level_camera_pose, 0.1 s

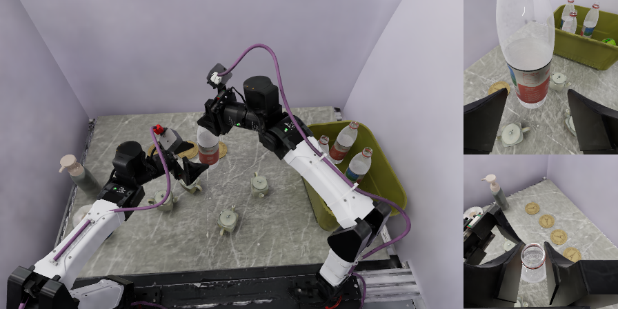R -74 536 492, -86 23 46, 48 0 88, 28. L -100 649 448, 82 10 57, 58 -3 -82, 85. Camera 955, 0 82 57, 100 0 0
R482634373414523546548500588028 L475662362582510557558497418085

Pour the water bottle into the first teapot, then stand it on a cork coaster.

R482634373414523546548500588022 L478657367579506561561500421085
